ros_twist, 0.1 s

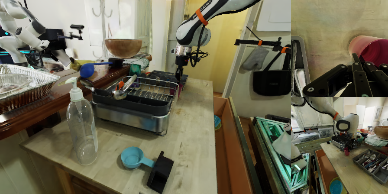R 534 -205 81, 1 14 -99, -4 99 14, 4. Camera 383 616 387, 36 -82 -45, -91 -42 3

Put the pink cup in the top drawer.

twist: {linear: {x: 0.000, y: 0.000, z: 0.000}, angular: {x: 0.00, y: 0.00, z: 0.00}}
gripper: {position: 0.000}
